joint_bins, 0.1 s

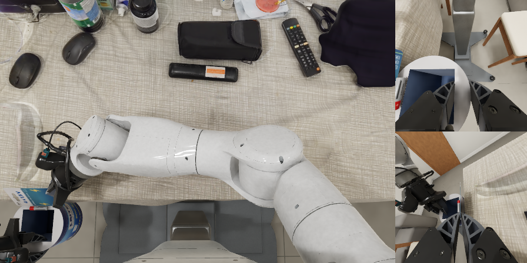R joints -49 -100 -5 -62 63 36 18, 138 329 58, -38 68 -62, 85 -1 -53, 1. L joints 34 5 52 -97 2 -21 -5, 0 379 -25, -1 -43 -91, -100 1 0, 27. Camera 153 0 849, 16 -2 -99, 0 -100 2

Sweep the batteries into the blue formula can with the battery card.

126 129 128 126 128 128 125 0 128 128 128 128 128 128 128 0
